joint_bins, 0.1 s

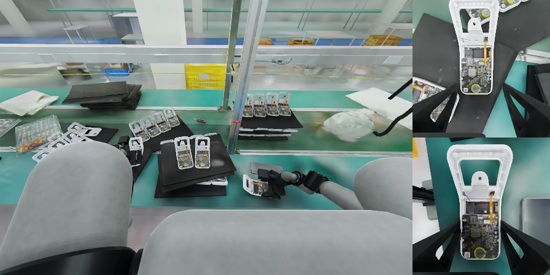R joints 10 61 -19 -109 -9 11 -51, 382 -224 19, 9 46 -88, 98 -18 0, 73. L joints -1 23 21 -83 4 53 -27, 524 446 56, 52 1 -86, 13 -99 7, 88. Torso joints 700. Base. Camera 65 57 702, 70 0 -72, 0 -100 0

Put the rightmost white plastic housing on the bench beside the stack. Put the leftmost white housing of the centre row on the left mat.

128 128 128 128 128 128 128 254 129 130 129 122 129 134 127 254 128 128 128 128
